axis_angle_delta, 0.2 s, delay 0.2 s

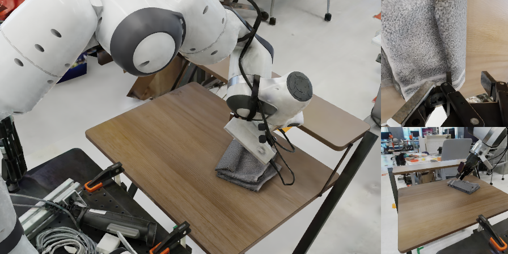R 684 34 75, 12 55 -82, -33 81 49, 49. Camera -54 -644 895, 49 61 -62, 78 -63 0

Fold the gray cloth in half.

position: -1.4 -1.0 2.5; rotation: -0.78 0.58 0.23 2.0; gripper: 5.0
